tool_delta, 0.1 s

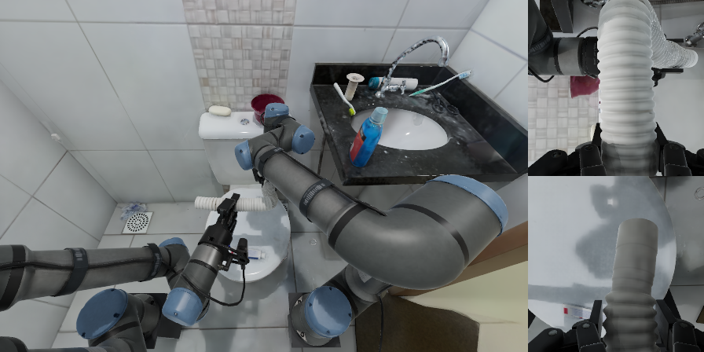R 35 693 492, -4 96 -27, 100 4 -3, 47. L -73 566 346, 29 15 95, 0 99 -15, 41. Camera 1300, 2 78 62, 100 -2 0

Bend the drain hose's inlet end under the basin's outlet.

R500500500500500500527 L500500500500500500459
